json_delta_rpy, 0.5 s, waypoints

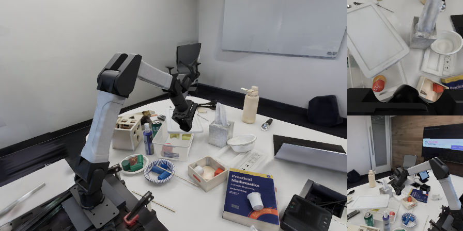R 489 48 220, 53 4 -85, 20 -98 8, 46. Camera -105 -469 663, 63 63 -44, 69 -72 -4

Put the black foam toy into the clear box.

{"arm": {"position": {"x": 12.6, "y": 38.0, "z": -17.5}, "rotation": {"roll": -3.4, "pitch": -3.4, "yaw": 13.0}, "grip": 0.47}}
